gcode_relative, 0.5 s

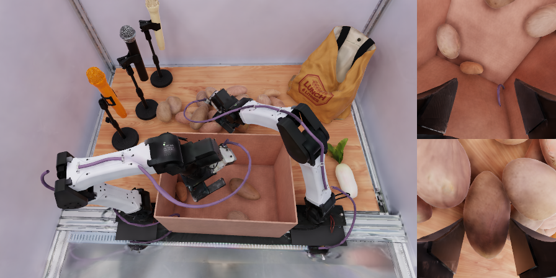R 384 -42 41, 58 2 -82, 62 -66 42, 68. L 61 93 190, 16 -30 -94, -89 -46 0, 90. Camera -200 15 947, 48 6 -88, 3 -100 -5

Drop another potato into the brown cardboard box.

T1 G91 G1 X-0.8 Y-0.6 Z25.6 A0.1 B-0.3 C-0.1 S27.2
T2 G91 G1 X42.5 Y-0.8 Z88.5 A-6.8 B-4.2 C2.7 S90.9
